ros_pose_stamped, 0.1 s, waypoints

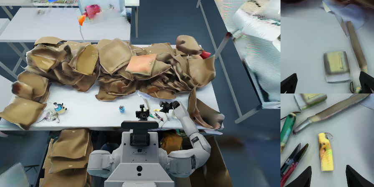R 574 -211 52, 16 64 -76, 97 -23 1, 49. L 531 -15 92, 75 9 -65, 14 -99 2, 87. Camera -84 -6 1497, 50 1 -86, 1 -100 0
right_pose: {position: {x: 0.5737, y: -0.2114, z: 0.0524}, orientation: {x: -0.734, y: -0.583, z: -0.277, w: 0.214}}
right_gripper: {position: 0.0486}
left_pose: {position: {x: 0.5309, y: -0.0153, z: 0.0925}, orientation: {x: -0.906, y: -0.067, z: -0.416, w: 0.019}}
left_gripper: {position: 0.0872}

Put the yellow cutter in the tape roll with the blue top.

right_pose: {position: {x: 0.5757, y: -0.2074, z: 0.0444}, orientation: {x: -0.728, y: -0.583, z: -0.285, w: 0.221}}
right_gripper: {position: 0.0492}
left_pose: {position: {x: 0.5370, y: -0.0233, z: 0.0885}, orientation: {x: -0.905, y: -0.091, z: -0.413, w: 0.041}}
left_gripper: {position: 0.0876}
